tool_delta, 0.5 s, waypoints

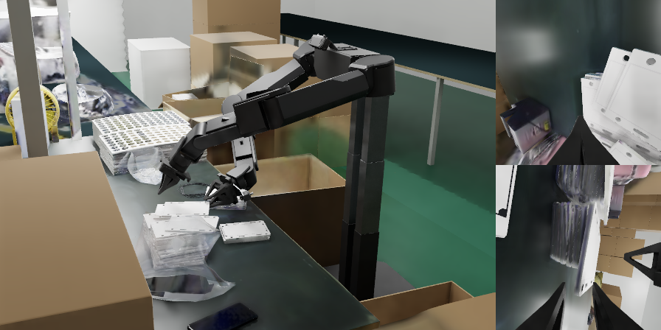R -128 755 1719, -74 30 -61, -23 -95 -19, 28. L -271 687 1645, -58 80 -14, 78 60 19, 0. Camera 836, 0 34 94, 100 0 0

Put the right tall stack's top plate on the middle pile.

R502502502501501500501 L501500500499501499500
